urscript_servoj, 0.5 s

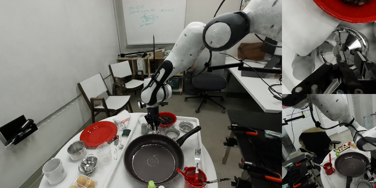R joints -22 65 -2 -85 14 142 -105, 591 -232 61, -7 16 -98, -94 31 12, 23. Camera 415 448 669, 30 -84 -44, -95 -30 -8
servoj([-0.3810, 1.1429, -0.0273, -1.4827, 0.2362, 2.4833, -1.8369])
rq_move(189)

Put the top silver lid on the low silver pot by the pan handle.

servoj([-0.3777, 1.2057, -0.0268, -1.4107, 0.2449, 2.4903, -1.8145])
rq_move(188)
